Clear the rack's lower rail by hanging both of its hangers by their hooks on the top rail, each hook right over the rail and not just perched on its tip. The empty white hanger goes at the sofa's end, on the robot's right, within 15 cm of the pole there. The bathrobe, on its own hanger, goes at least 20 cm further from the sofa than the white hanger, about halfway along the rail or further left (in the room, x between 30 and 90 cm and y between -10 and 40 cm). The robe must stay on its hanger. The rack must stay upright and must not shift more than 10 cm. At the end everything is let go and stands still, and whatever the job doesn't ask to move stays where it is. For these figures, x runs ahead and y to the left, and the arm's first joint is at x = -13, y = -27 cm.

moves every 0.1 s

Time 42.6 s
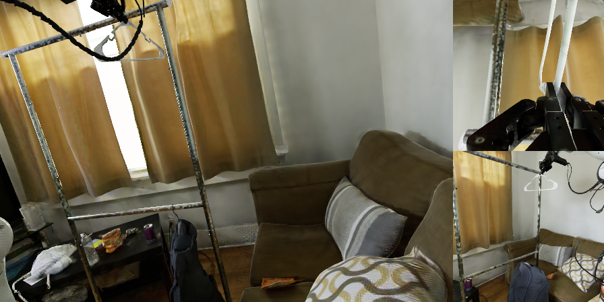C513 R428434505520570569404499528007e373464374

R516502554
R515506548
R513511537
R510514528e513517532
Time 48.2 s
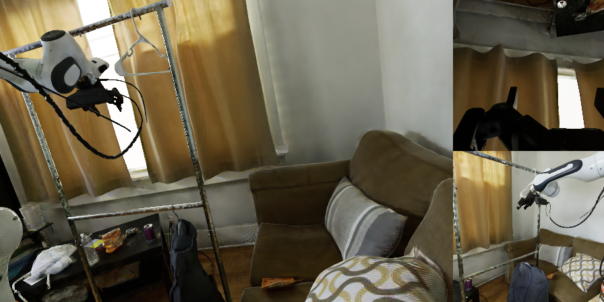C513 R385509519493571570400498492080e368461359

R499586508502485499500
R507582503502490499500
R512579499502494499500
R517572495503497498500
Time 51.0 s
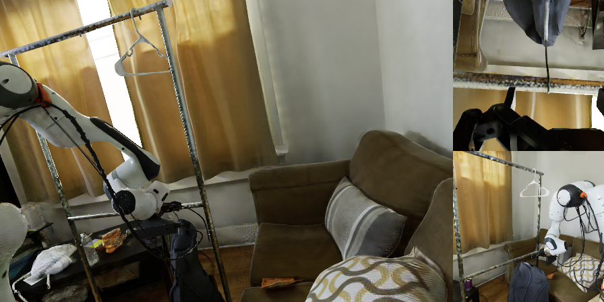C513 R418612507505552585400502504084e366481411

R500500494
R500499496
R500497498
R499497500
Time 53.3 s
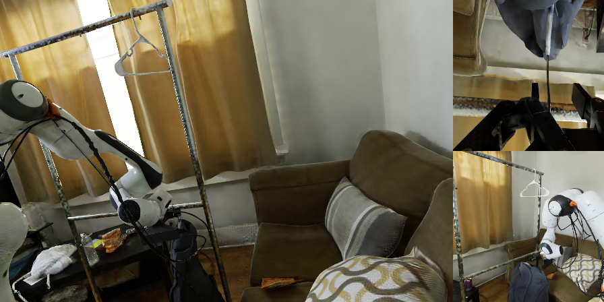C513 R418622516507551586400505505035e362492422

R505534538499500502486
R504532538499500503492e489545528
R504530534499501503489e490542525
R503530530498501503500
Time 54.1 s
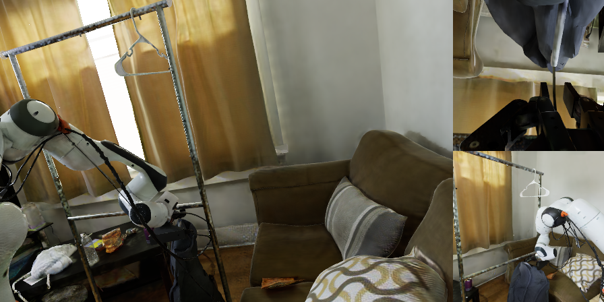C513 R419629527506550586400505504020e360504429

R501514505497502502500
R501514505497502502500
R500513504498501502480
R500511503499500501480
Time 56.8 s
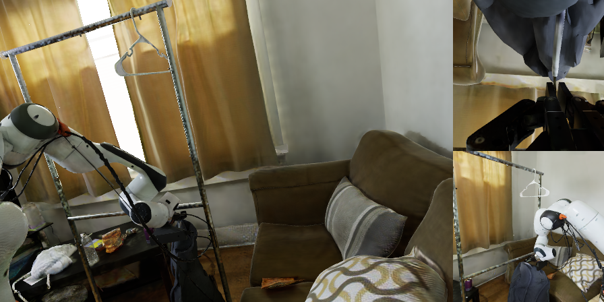C513 R419632528506553585400504505007e358506431

R498492500
R498493502
R498494504
R498495505
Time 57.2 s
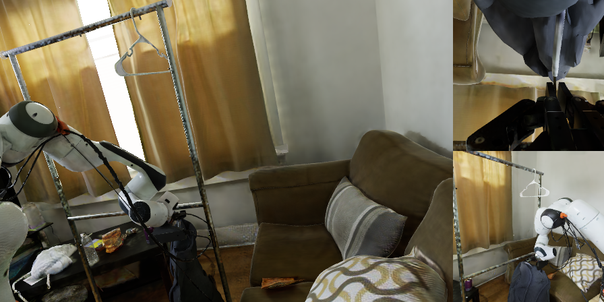C513 R419630527506553585400503505007e358505430

R499497504
R499499503
R499501502
R499502502
R499502502
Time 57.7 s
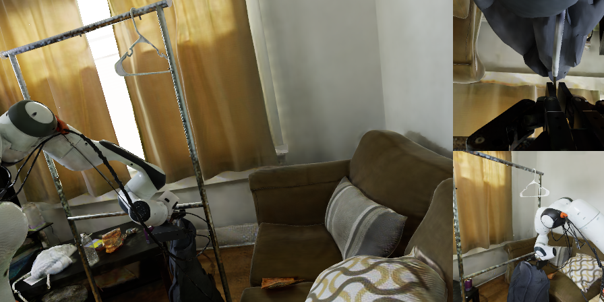C513 R419629528506552585400503505007e358505430

R500502502
R501501501
R502501501
R502502500
R502502500
R502502500
R501498499
R500495497
R499492495
R499488493
R497485490
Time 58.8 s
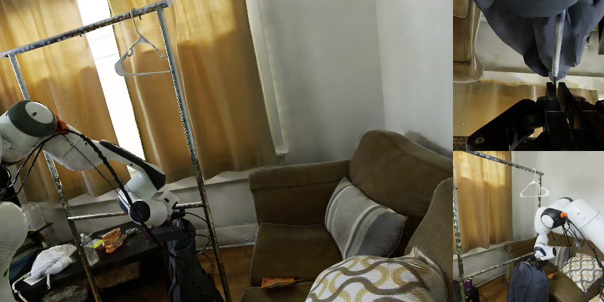C513 R418629528506552585400503505007e358504429

R496482488
R495481485
R493481483
R489482478e487479486
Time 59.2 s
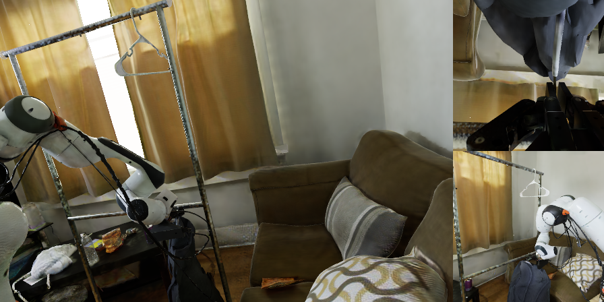C513 R418626525506552585400503505007e358501427

R485483475500498500493e485478485
R481485472
R478487471500497501493
R474488469500495501493
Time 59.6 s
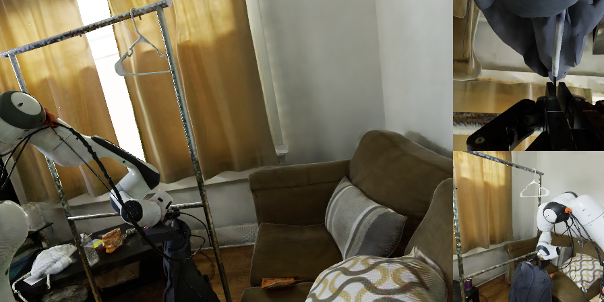C513 R414625519504553585400503503007e355497425

R470487468500492500493
R462486464501488500493e488474478
R455485461501486500493e486473476
R445482455501480500493
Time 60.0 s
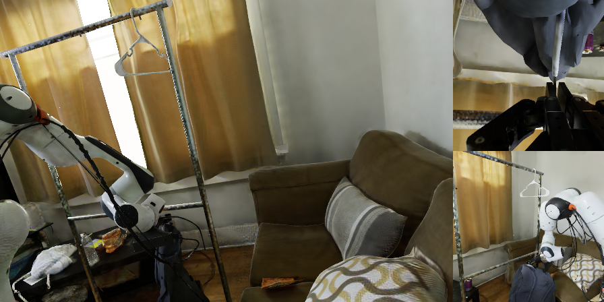C513 R404625510493553585401503490007e353492421

R438481451501476500493
R437465455501475500493
R440449461502477501493e503449445
R446425475503482501493e515437424
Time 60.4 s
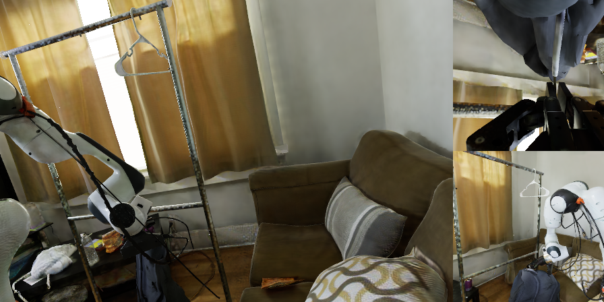C513 R386620497471555579407503464007e352484412

R449408486503486501493
R452398493503489502493
R455393496503491503493
R456387498504492505493
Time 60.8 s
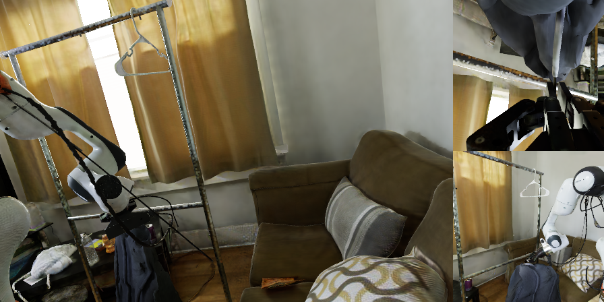C513 R373601494463559571414507450007e360469391

R455379502506493508493
R453371506507493510493
R452364509508493511493
R455365509509493511493e569507407
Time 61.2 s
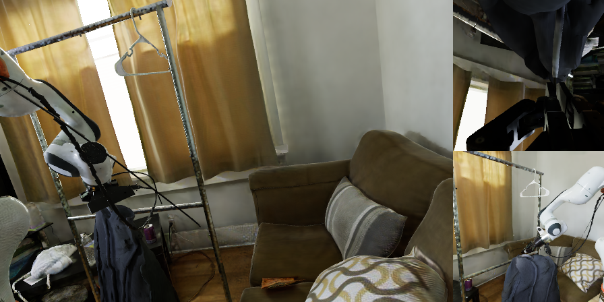C513 R360576493454560566420506440007e378463368

R460372507508494510493e551510419
R467385502506495508493
R474399499503495505493
R477404499501494503493
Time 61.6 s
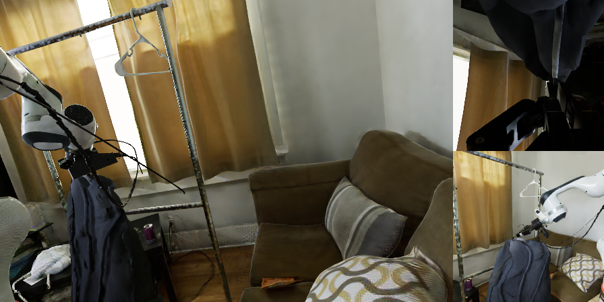C513 R349544494445553564427506432007e388465349

R477403500500492503493
R482398503499491504493
R487392506499490504493
R492388509499490504493
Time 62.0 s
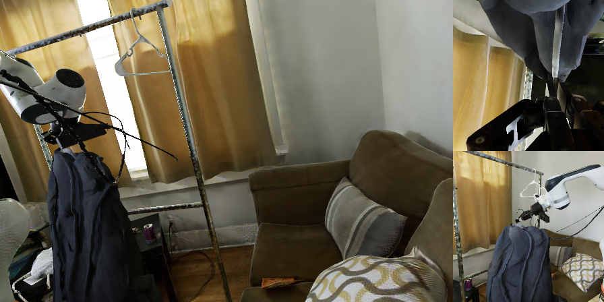C513 R344519491436553556437506423007e387467339

R495387510498490504493
R495388512498496503493
R495389514497501503493
R494391516497506502493
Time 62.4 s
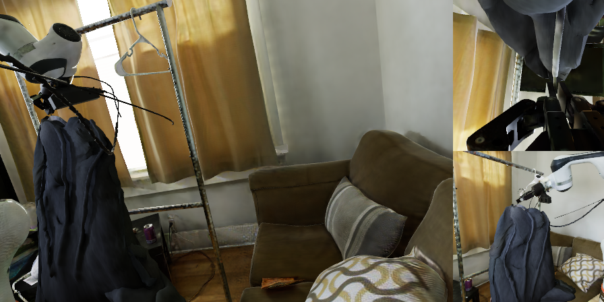C513 R344489490432552552443507418007e385467337

R492392516497508502493
R492395518497509503493
R492398520496510503493
R494409527496510503493
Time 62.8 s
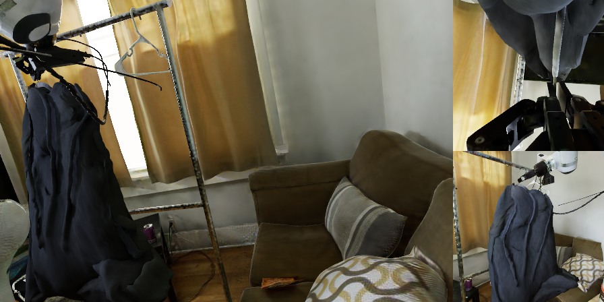C513 R345460488434551555439507421007e383466338

R494417534496510502493
R495433543497513502493
R496444551497517502493
R497456558497524502493
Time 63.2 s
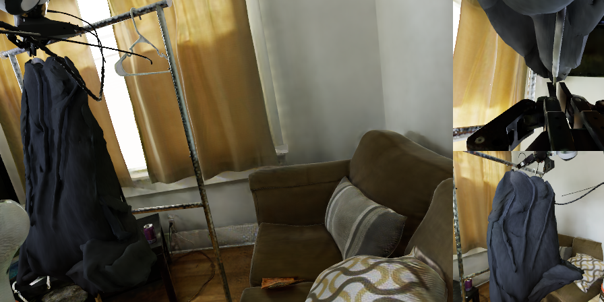C513 R347443493440552561431506428007e379464345

R498463562498530503493
R499467569499534503493
R500470573501535504493
R502473576501536505493
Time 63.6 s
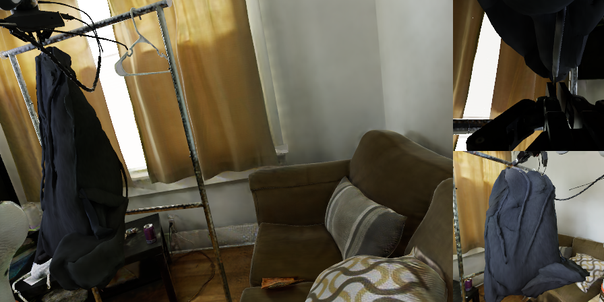C513 R349437505462555574413506451007e372462352

R504475579502536505493
R504477577503534505493
R503477575504531505493
R500478566505525505493
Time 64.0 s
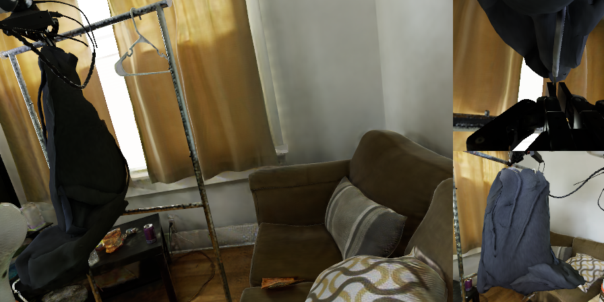C513 R353434519488556582402507481007e367462363

R498479558506520505493
R495482545505513505493
R493485535505508505493
R491488527504504505493
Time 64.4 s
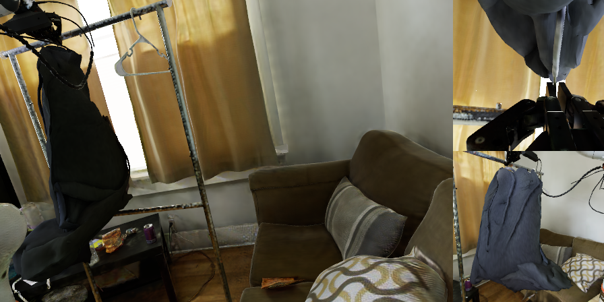C513 R354432527498554584400506493007e365462371

R491490522503503504493
R490491520503502504493
R489493520503502503493
R489493519503502503493
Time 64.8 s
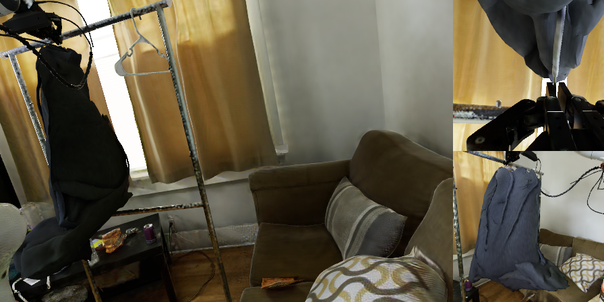C513 R353431529498554584400504495007e364463374

R492494516503501502493
R495493512503500501493
R499492506
R500492501
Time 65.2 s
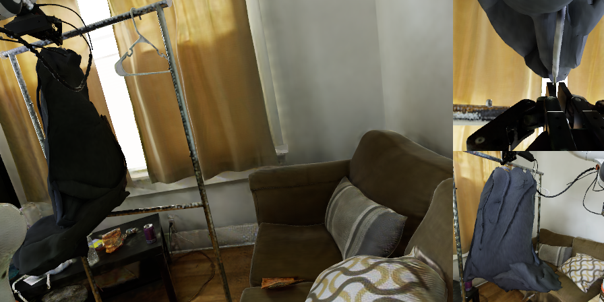C513 R351430533498553585400503496007e363464378

R501495498
R501498497
R501501497
R501503498
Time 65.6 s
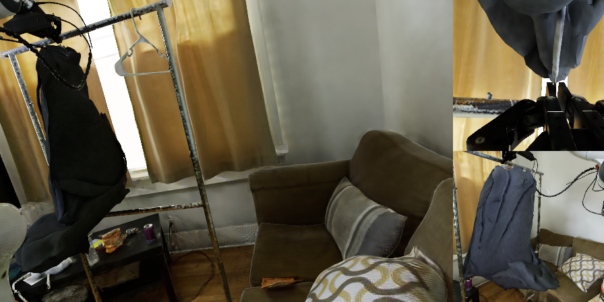C513 R351429533498552586400503496007e363464378

R501503498
R501504504
R500505510
R499506517
R498506522
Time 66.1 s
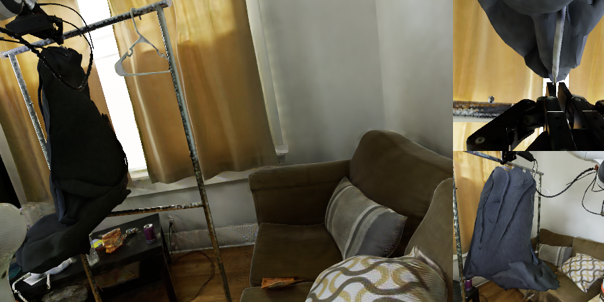C513 R352430534498552585400503496007e363464379

R497504526
R497502527
R496502525
R496502523
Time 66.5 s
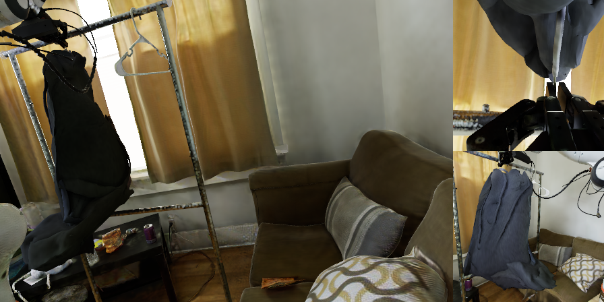C513 R352432540499552585400504497007e362466385

R496504520
R496506518
R497508515
R497509514
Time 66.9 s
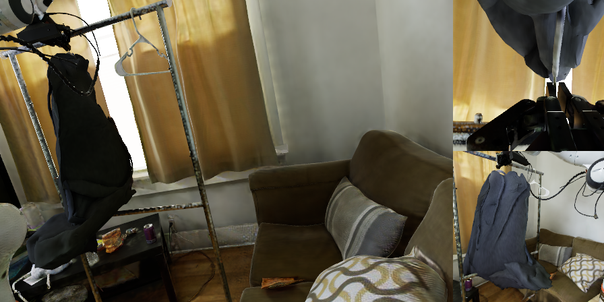C513 R352435544499552585400504497007e362467388

R497511510
R497512508
R497512505
R497514502
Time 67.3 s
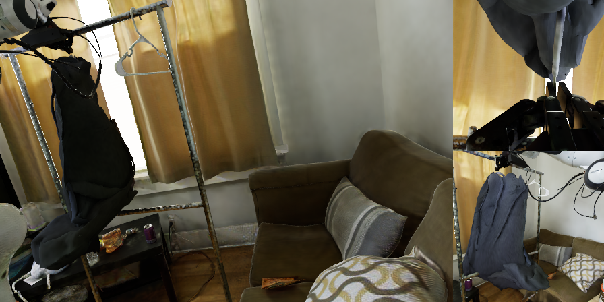C513 R352437547499551586400504497007e362468390

R497512500
R497509498
R497506496
R497504495
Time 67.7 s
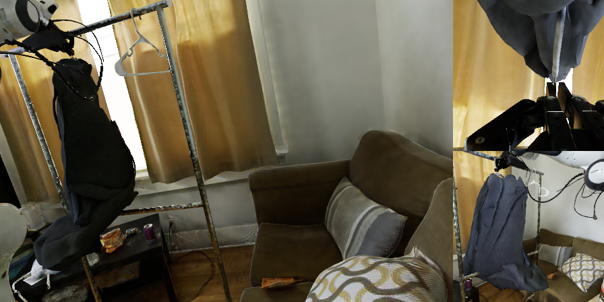C513 R352439548499551586400504497007e362468389

R497504495
R498504495
R499504496
R499503498
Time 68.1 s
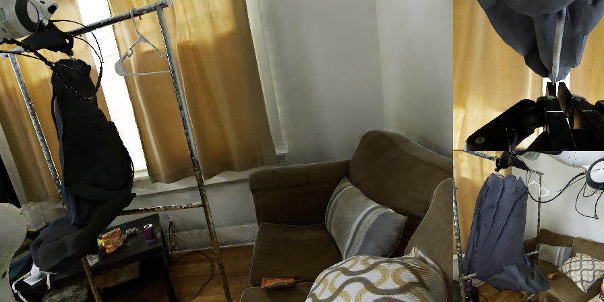C513 R351439547498551586400503495007e362467388

R500502499
R500502500
R499502501
R499502501
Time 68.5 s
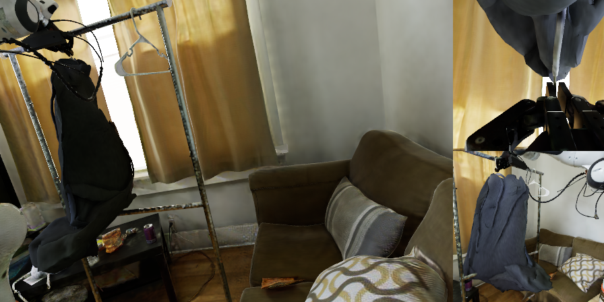C513 R351439547497551586400503495007e362467388

R499502501
R499501500499500500540
R499501498499500500540
R499500497499501500540
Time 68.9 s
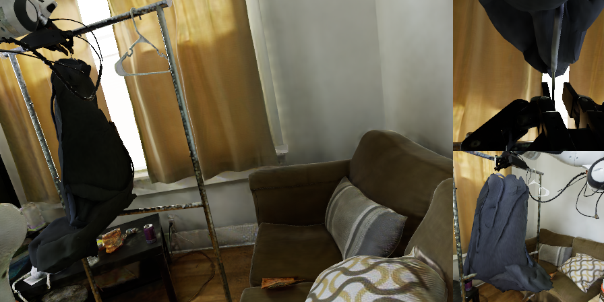C513 R351437546497550586400503495022e362467387

R500503497498501500532
R502503491497501500523
R503502485497501500514
R503494470496501500505
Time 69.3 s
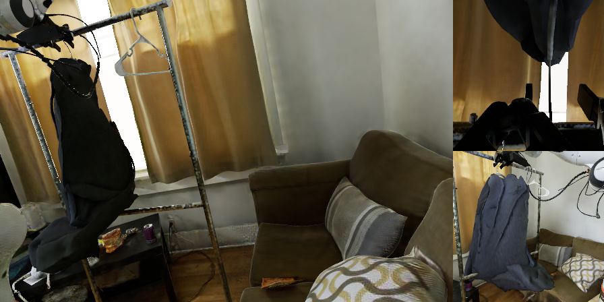C513 R351433543497549587400503494050e362466384

R503489456496501500500
R502486446495501499500
R503486440495502499500
R504493449494502499500
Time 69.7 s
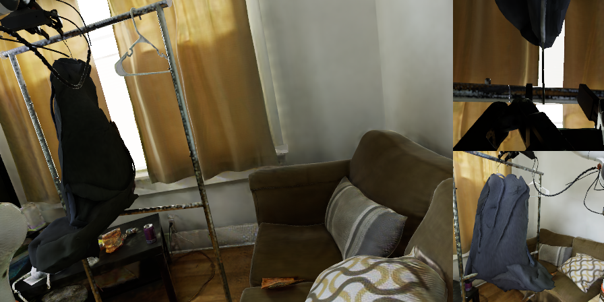C513 R351423529495548588400502493050e364463375

R504500460494503498500
R504510478494503498500
R503517492495503498500
R502520500495503498500
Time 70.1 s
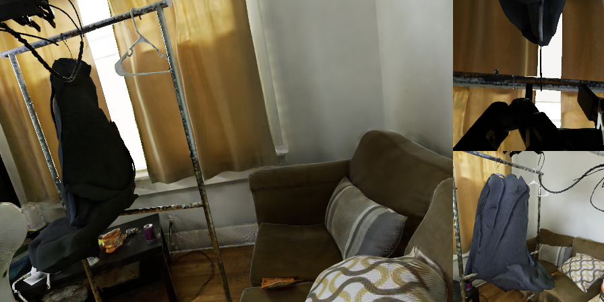C513 R351420520494549587400502493050e365462369

R502520503495503498500
R502517503496503498500
R502515503496503498500
R501512502497503499500
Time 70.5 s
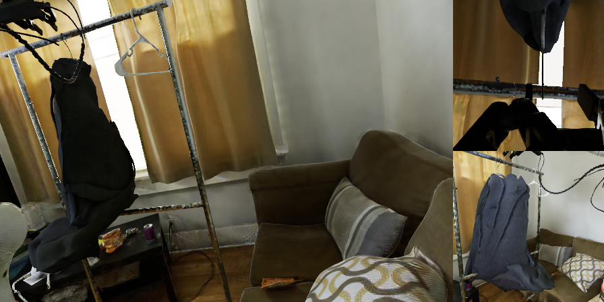C513 R352423521496551586400503494050e365462368

R500508501498503500500
R499504501
hold
hold
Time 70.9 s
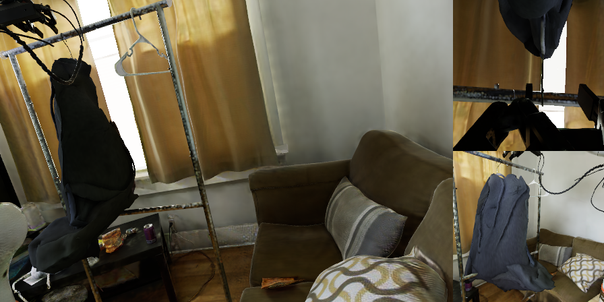C513 R351425521498552585400503496050e365462368

hold
hold
hold
hold
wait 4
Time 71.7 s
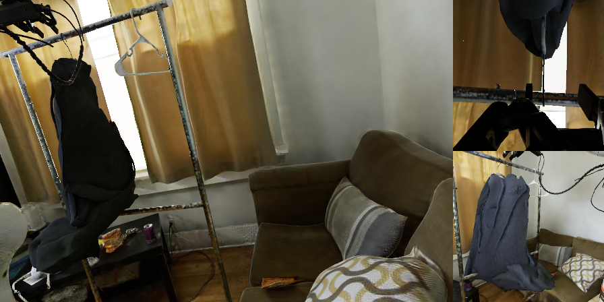C513 R352425521498552585400503496050e365462368

hold
hold
hold
hold
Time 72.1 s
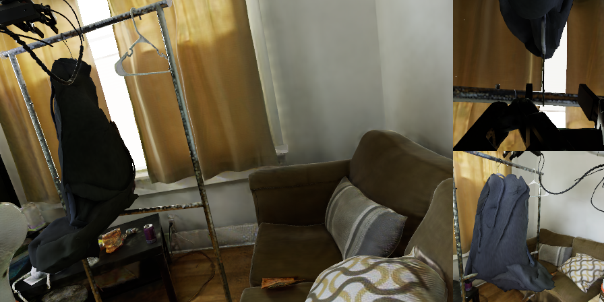C513 R352425521498552585400503496050e365462368

hold
hold
hold
hold
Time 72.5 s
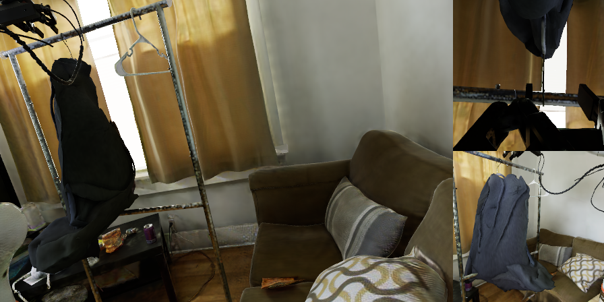C513 R352425521498552585400503496050e365462368

hold
hold
hold
hold
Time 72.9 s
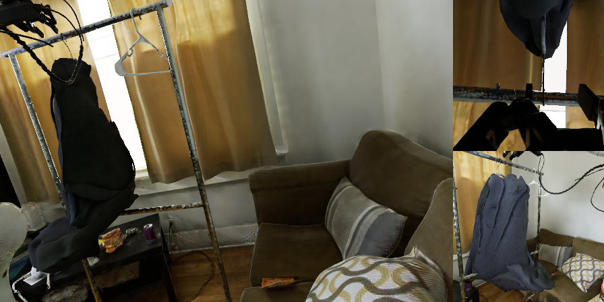C513 R352424521498552585400503496050e365462368

done
